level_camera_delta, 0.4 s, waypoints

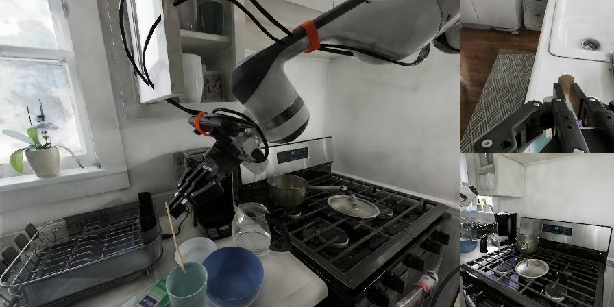R -115 181 328, -66 55 -51, -61 1 79, 15. Camera 481, -1 23 97, 100 4 0

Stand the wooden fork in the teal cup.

R502583502500500500485
